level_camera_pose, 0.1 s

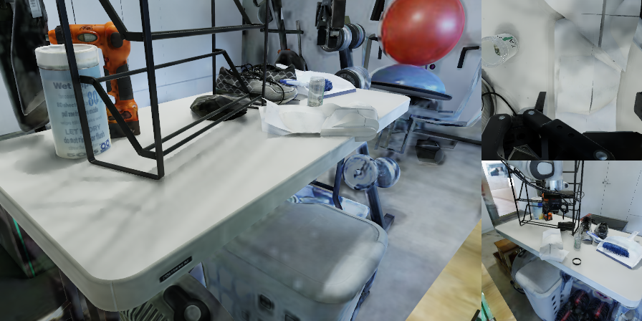R 216 79 861, 1 100 -2, 6 -2 -100, 89. Camera 280, 0 42 91, 100 -1 0
R554520465501600498506498400089

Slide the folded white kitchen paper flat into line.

R554520466501600498506498400089
